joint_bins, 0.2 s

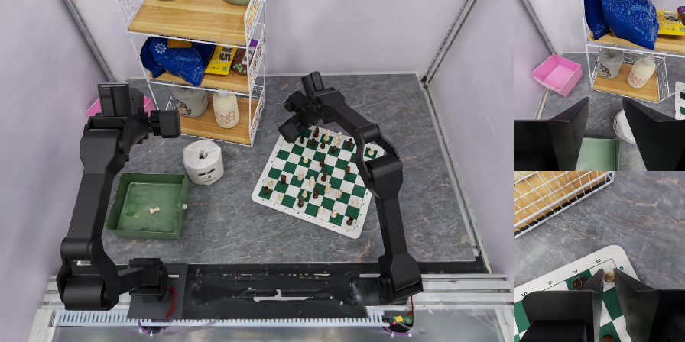R joints 20 137 112 -37 -11 -21, 526 -80 32, 36 34 -87, 69 -72 0, 10. L joints 0 70 74 -44 -1 -1, 353 307 286, 76 2 -65, 3 -100 0, 39. Camera -172 13 946, 49 3 -87, 1 -100 -3

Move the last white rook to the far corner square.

128 128 128 128 128 129 85 128 128 128 128 128 128 119
